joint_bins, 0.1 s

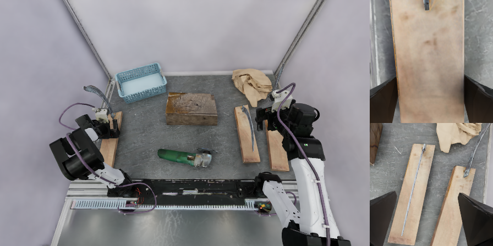R joints -6 43 50 -35 -8 -17, 262 -313 248, 88 7 -47, 17 -97 19, 86. L joints 36 92 39 -1 23 28, 303 460 20, 66 -1 -75, 1 -100 1, 81. Camera -113 13 855, 49 3 -87, 1 -100 -3

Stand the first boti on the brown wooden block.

128 128 128 128 128 128 255 127 128 128 128 127 128 117
